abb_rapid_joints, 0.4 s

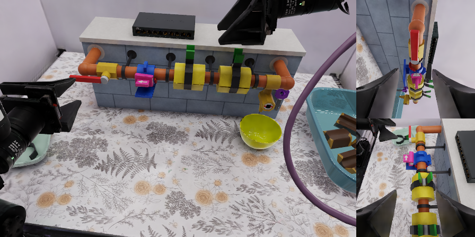R joints 16 103 104 -44 -72 -40, 358 -44 323, -4 97 -22, 100 4 -2, 63. L joints -10 15 9 0 -12 -92, 258 258 203, 99 3 -10, 10 2 99, 53. Camera -113 2 519, 72 5 -69, 11 -99 4
T_ROB_R: MoveAbsJ [15.5,103.3,103.7,-43.9,-72.0,-40.5], vmax, fine, tool0;
T_ROB_R: g_MoveTo 63.2;
T_ROB_L: MoveAbsJ [-10.5,15.0,9.1,0.2,-11.9,-92.2], vmax, fine, tool0;
T_ROB_L: g_MoveTo 53.2;

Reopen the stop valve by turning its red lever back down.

T_ROB_R: g_MoveTo 63.8;
T_ROB_L: MoveAbsJ [-10.5,15.7,9.1,0.1,-12.5,-91.5], vmax, fine, tool0;
T_ROB_L: g_MoveTo 53.8;
